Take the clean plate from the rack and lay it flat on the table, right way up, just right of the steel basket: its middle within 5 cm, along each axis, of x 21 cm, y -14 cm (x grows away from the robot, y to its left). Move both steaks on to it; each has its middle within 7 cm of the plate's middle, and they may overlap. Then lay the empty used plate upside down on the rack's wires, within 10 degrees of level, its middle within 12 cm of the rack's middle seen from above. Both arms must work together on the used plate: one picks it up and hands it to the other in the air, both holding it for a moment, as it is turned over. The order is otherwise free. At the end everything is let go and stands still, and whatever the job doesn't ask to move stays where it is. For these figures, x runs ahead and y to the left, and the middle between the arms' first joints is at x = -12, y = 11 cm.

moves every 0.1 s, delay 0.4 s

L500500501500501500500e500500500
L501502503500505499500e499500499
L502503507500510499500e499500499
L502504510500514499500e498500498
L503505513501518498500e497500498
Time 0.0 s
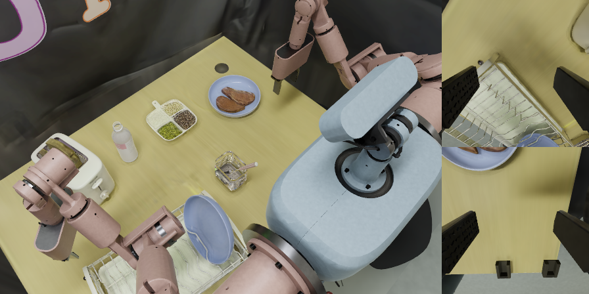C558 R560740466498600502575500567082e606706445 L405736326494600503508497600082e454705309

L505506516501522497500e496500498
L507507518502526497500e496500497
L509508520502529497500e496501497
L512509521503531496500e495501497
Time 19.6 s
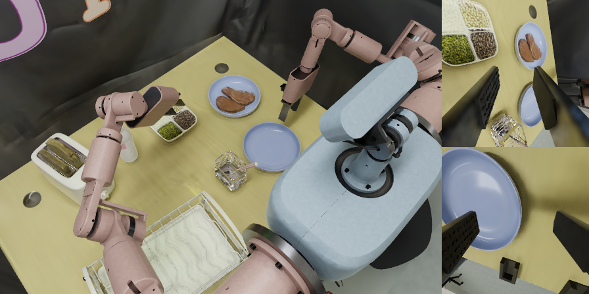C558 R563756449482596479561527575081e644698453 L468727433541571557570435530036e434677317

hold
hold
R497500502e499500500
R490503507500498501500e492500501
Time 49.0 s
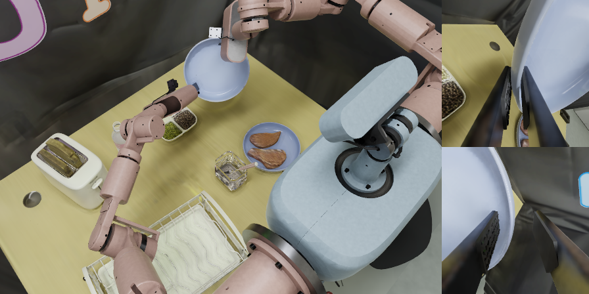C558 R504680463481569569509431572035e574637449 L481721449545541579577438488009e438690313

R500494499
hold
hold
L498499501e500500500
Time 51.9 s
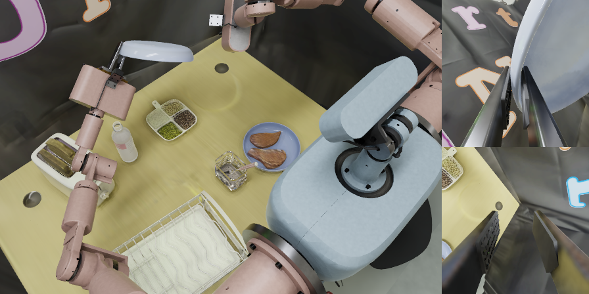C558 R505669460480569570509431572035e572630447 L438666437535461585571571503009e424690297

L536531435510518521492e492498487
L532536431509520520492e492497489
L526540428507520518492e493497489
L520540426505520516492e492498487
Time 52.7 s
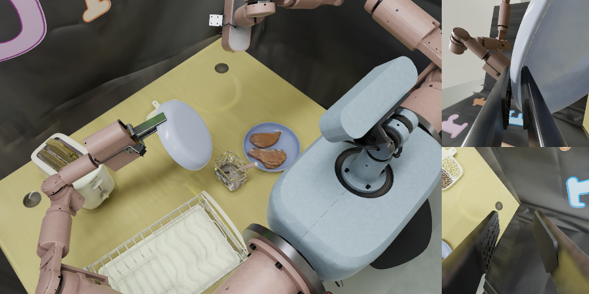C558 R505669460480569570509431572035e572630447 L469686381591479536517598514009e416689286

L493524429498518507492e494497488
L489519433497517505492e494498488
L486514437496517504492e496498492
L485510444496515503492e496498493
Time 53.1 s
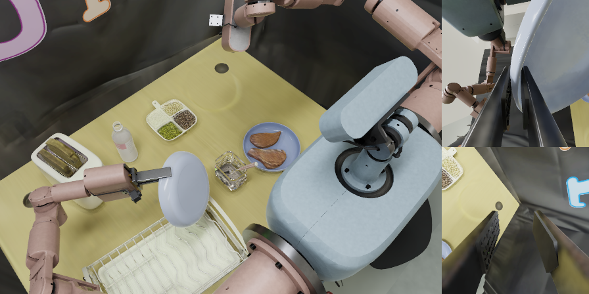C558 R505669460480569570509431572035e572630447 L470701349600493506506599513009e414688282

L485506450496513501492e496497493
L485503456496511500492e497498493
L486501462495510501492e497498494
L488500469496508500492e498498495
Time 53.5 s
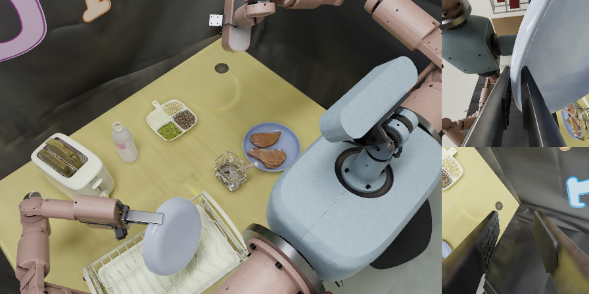C558 R505669460480569570509431572035e572630447 L464707323598500482502600507009e412687278

L490499476497506500492e498499496
L492499483497504500492e499499497
L496499490e499500499
L499499496e500500500
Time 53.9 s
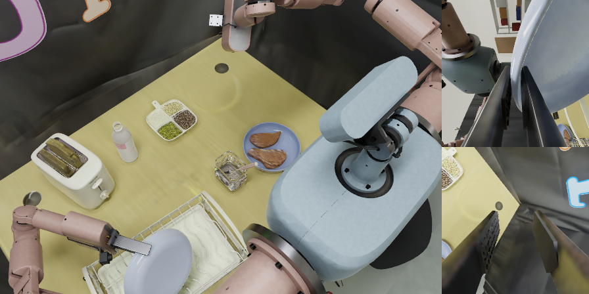C558 R505669460480569570509431572035e572630447 L458707307595498469502600501009e410686275

L499500499
hold
hold
hold
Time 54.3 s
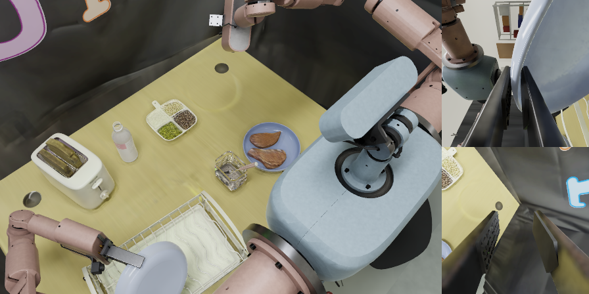C558 R505669460480569570509431572035e572630447 L456707302594498465502600499009e410686274

hold
L501506500500501500492
L501512500
L501514501500501500492
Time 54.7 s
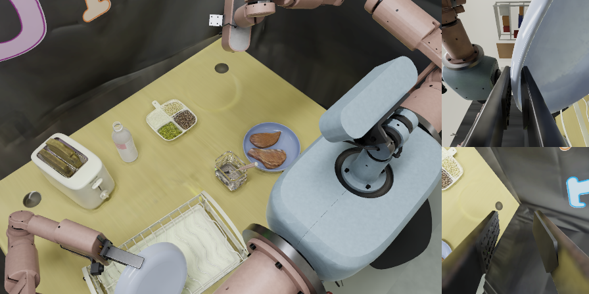C558 R505669460480569570509431572035e572630447 L456707302594497465502600498009e410686274

L500508501e508510506
L500506501e507510504
L501508501
L501506500500500500514
L501503500501500500508
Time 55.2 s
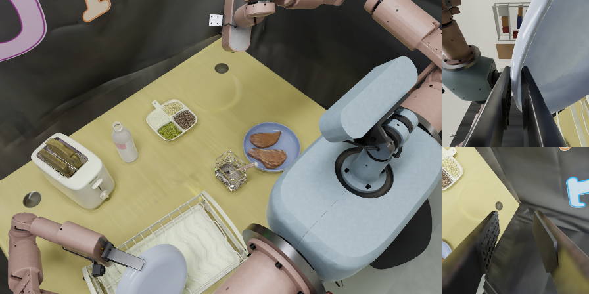C558 R505669460480569570509431572035e572630447 L456712302593498464502600498008e411688276

hold
hold
hold
hold
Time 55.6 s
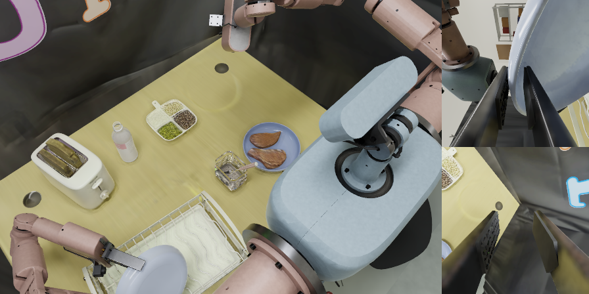C558 R505669460480569570509431572035e572630447 L456713302593498464502600499018e413689278

hold
L495503503502500504508
L491506507505500508508
L493504506504500506500
L493504506504500506508
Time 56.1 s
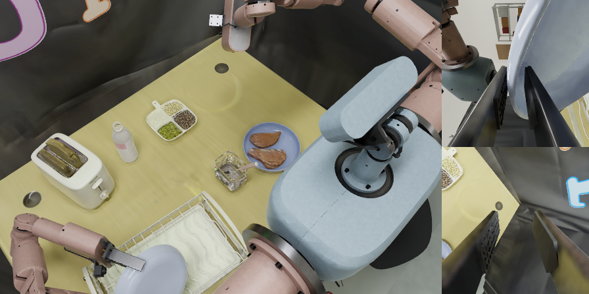C558 R505669460480569570509431572035e572630447 L456713302593498464502600499017e413689278

L491507507505500508508
L493505506504500506500
L493505505504500506507
L492508506506500507507
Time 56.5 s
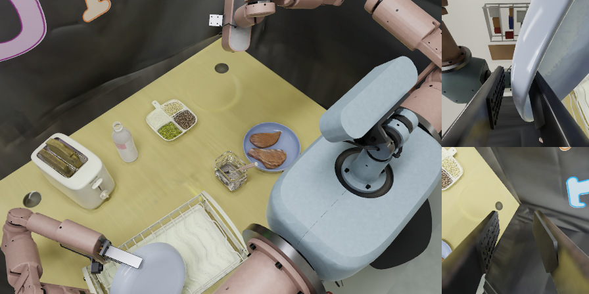C558 R505669460480569570509431572035e572630447 L453716304593508464494600505029e411685279

L494506505504500506500e500498501
L494506504503500506506
L492508506506500507506
L494507504504500505500
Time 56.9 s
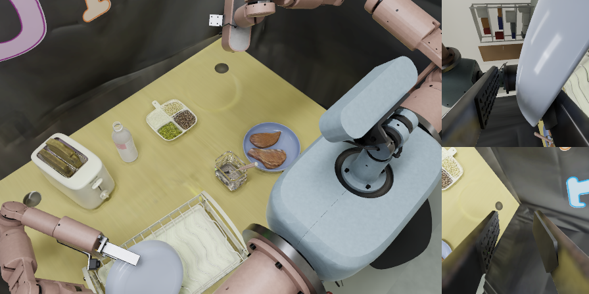C558 R505669460480569570509431572035e572630447 L451718307592518465486598512037e410683280

L494507504504500505507
L493510505505500506507
L495508504503500505500
L495508503503500505506
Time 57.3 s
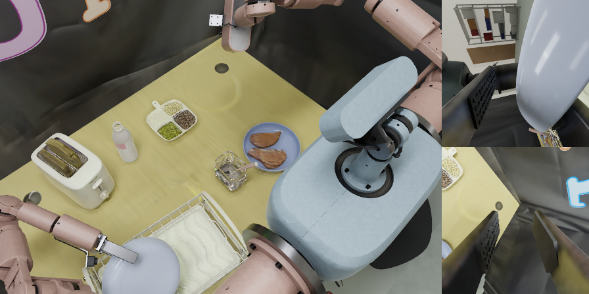C558 R505669460480569570509431572035e572630447 L448722309590529467476595518044e410681280

L493511504505500506506
L495508503504500505500
L496508503503500505506
L495511503504500506506
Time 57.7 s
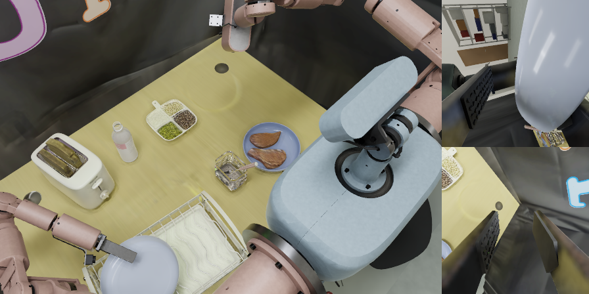C558 R505669460480569570509431572035e572630447 L446725311587537469469592524054e409679279

L495509502503500505500
L495509502503500505506
L495512503504500506506
L497509502503500504500
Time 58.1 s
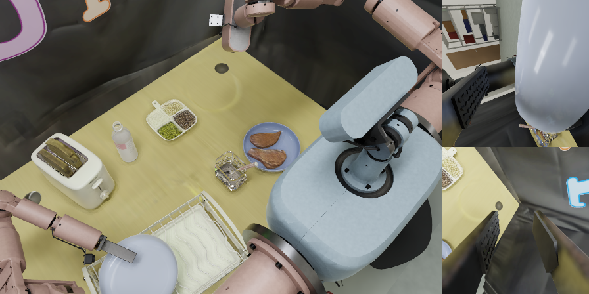C558 R505669460480569570509431572035e572630447 L444729312584546471462588530062e408679277

L497510501503500504505
L496513502504500505505
L497510501503500504500
L498510501503500504506
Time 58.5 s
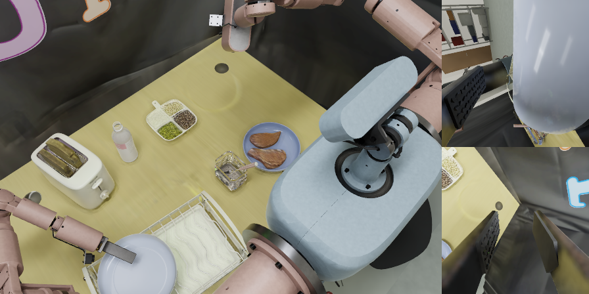C558 R505669460480569570509431572035e572630447 L442733313581553473456583534067e407679275

L497513501504500505506
L498510501503500504500
L498510500502500503500
L497513501502500504500
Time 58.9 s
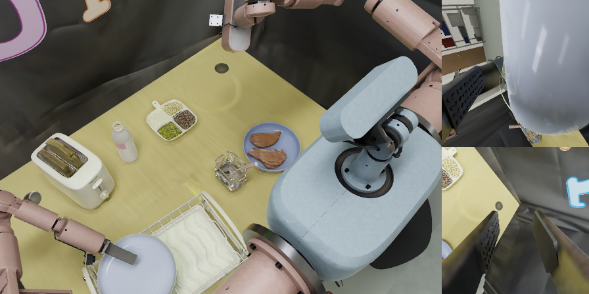C558 R505669460480569570509431572035e572630447 L441738314577559476451579538076e407679272

L497510500502500503500
L498510501502500503500e502507495
L498513501502500503504e502508495
L498512501502500503500
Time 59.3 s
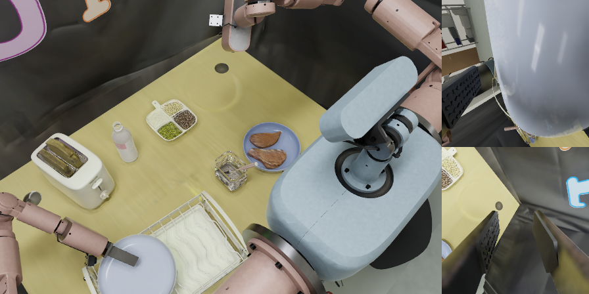C558 R505669460480569570509431572035e572630447 L440742315574564478447575540077e406680270

L494506504
L490501507
L489499509
L489499509
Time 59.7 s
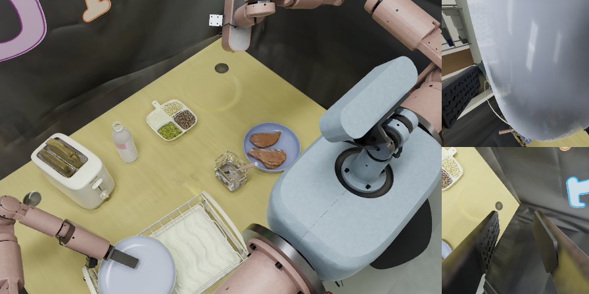C558 R505669460480569570509431572035e572630447 L439747315571568481444571543081e407682269

L488499509
L489499509
L491489509
L492479507
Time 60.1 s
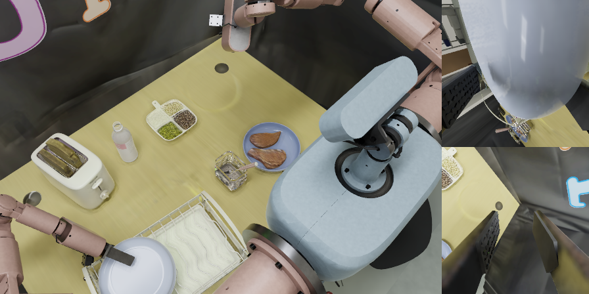C558 R505669460480569570509431572035e572630447 L434748318570569481443570543081e407680272

L495464505
L498453502
L499470501
L499491500
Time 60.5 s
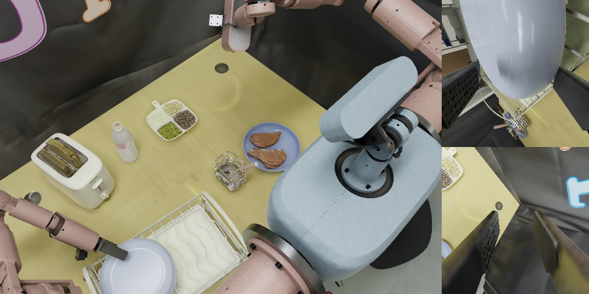C558 R505669460480569570509431572035e572630447 L430744321570569481443570543081e407676277

hold
hold
hold
hold
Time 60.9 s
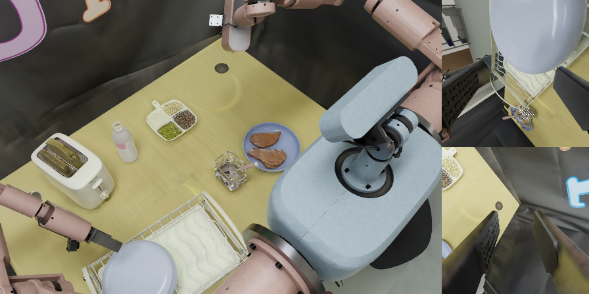C558 R505669460480569570509431572035e572630447 L431732322570568481443570543081e405671277

hold
hold
hold
hold
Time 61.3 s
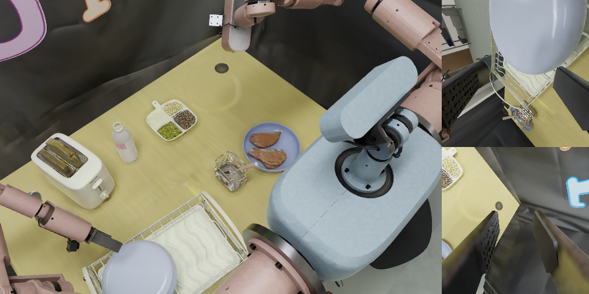C558 R505669460480569570509431572035e572630447 L431732322570568481443570543081e405672277

hold
hold
hold
hold
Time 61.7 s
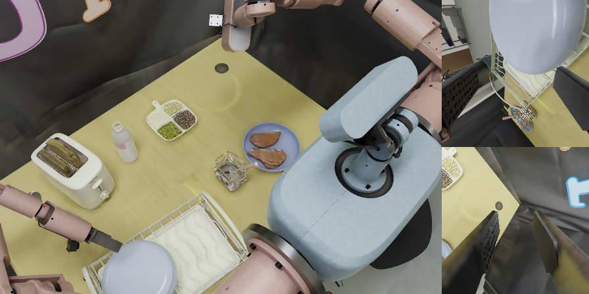C558 R505669460480569570509431572035e572630447 L431732322570568481443570543081e405672277

done
